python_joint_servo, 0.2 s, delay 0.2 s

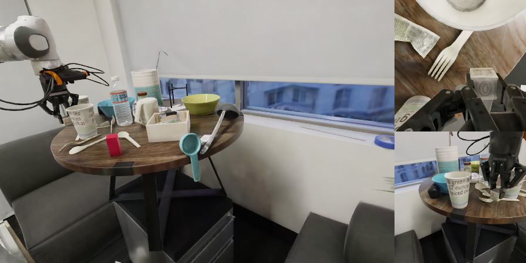R joints 39 -17 -4 -140 -1 123 -54, 362 253 58, 0 1 -100, -100 0 0, 31. Camera 82 -606 271, 73 57 -38, 59 -81 -7
arm.servo_j([0.675, -0.297, -0.064, -2.446, -0.022, 2.150, -0.935])
arm.gripper.move(0.031)

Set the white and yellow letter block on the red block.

arm.servo_j([0.584, -0.540, -0.116, -2.352, -0.049, 1.827, -0.943])
arm.gripper.move(0.000)
